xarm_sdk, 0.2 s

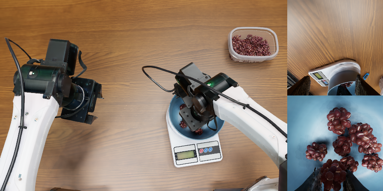R 233 -108 92, 0 2 -100, 52 -85 -1, 20. L 250 167 209, 8 -29 -95, 96 -25 15, 48. Camera 33 42 912, 33 0 -95, -4 -100 -1
right.set_servo_cartesian([233.2, -108.4, 92.4, -179.2, -0.4, 31.3])
right.set_gripper_position(189)
left.set_servo_cartesian([249.6, 167.0, 208.9, 170.8, 15.2, 73.2])
left.set_gripper_position(462)

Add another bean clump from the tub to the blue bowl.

right.set_servo_cartesian([227.0, -114.1, 85.9, -179.8, 0.6, 31.3])
right.set_gripper_position(93)
left.set_servo_cartesian([249.7, 166.9, 208.9, 170.7, 15.1, 73.1])
left.set_gripper_position(460)
